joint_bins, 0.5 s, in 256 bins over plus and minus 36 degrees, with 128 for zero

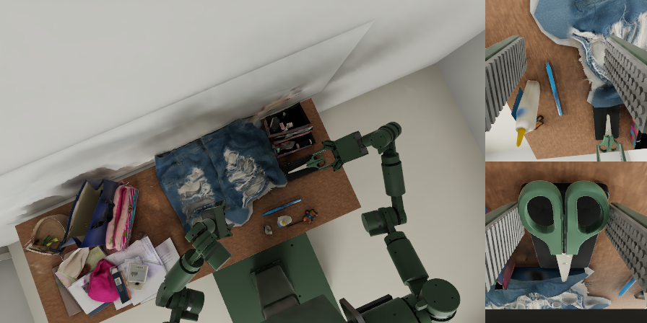R joints 143 -80 91 58 43 -110 -82, 490 -378 39, 2 58 -82, -100 2 0, 58. L joints -146 -115 132 -76 -38 119 -148, 435 40 225, -3 -22 -98, 98 -17 1, 53. Camera 484 -30 1458, 9 -4 -100, -40 -92 0

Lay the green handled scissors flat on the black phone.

125 128 128 123 126 135 122 147 128 128 128 128 128 128 128 168
